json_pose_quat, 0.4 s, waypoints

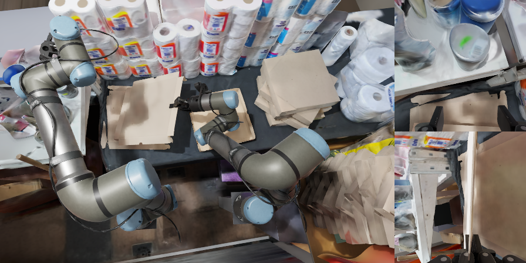R 495 90 407, 14 87 -48, -10 -47 -88, 3. L 568 470 573, 4 38 -92, 100 -10 0, 63. Camera 78 3 1381, 28 -3 -96, -5 -100 2
{"right": {"position": [0.495, 0.090, 0.407], "rotation": [0.509, -0.856, 0.079, -0.038], "gripper": 0.003}, "left": {"position": [0.568, 0.470, 0.573], "rotation": [0.130, -0.726, -0.659, -0.147], "gripper": 0.063}}

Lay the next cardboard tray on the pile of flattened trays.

{"right": {"position": [0.502, 0.143, 0.344], "rotation": [0.517, -0.853, 0.068, -0.038], "gripper": 0.000}, "left": {"position": [0.587, 0.565, 0.548], "rotation": [0.130, -0.724, -0.662, -0.142], "gripper": 0.062}}
